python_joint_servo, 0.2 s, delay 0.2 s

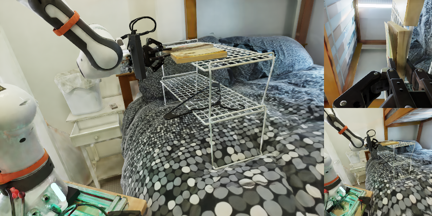R joints -8 -16 -12 -153 -152 127 68, 514 -270 362, 74 -67 0, 0 0 -100, 20. Camera -229 -558 490, 82 39 -43, 37 -92 -12
arm.servo_j([-0.148, -0.277, -0.210, -2.675, -2.659, 2.218, 1.192])
arm.gripper.move(0.020)

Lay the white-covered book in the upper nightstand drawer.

arm.servo_j([-0.155, -0.423, -0.191, -2.679, -2.577, 2.322, 1.071])
arm.gripper.move(0.000)
